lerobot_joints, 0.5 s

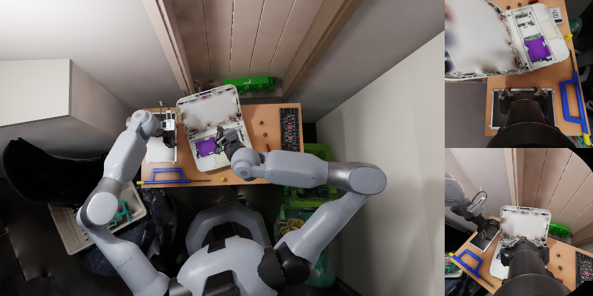R joints -125 -36 97 122 144 -19 54, 524 -136 196, 63 11 -76, 17 -99 -1, 0. L joints 137 73 -79 -63 -52 9 59, 578 47 31, -7 -25 -97, -96 29 -1, 79. Camera 284 -81 1363, 13 -4 -99, -31 -95 0
{"right_j1.pos": -124.5, "right_j2.pos": -36.4, "right_j3.pos": 96.6, "right_j4.pos": 122.1, "right_j5.pos": 143.6, "right_j6.pos": -19.3, "right_j7.pos": 54.3, "right_grip.pos": 0, "left_j1.pos": 137.4, "left_j2.pos": 72.9, "left_j3.pos": -78.5, "left_j4.pos": -62.5, "left_j5.pos": -51.7, "left_j6.pos": 8.8, "left_j7.pos": 58.7, "left_grip.pos": 88}

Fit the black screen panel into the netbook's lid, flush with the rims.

{"right_j1.pos": -124.5, "right_j2.pos": -36.4, "right_j3.pos": 96.6, "right_j4.pos": 122.1, "right_j5.pos": 143.6, "right_j6.pos": -19.3, "right_j7.pos": 54.3, "right_grip.pos": 0, "left_j1.pos": 139.2, "left_j2.pos": 72.6, "left_j3.pos": -80.4, "left_j4.pos": -62.7, "left_j5.pos": -49.6, "left_j6.pos": 9.6, "left_j7.pos": 58.5, "left_grip.pos": 89}
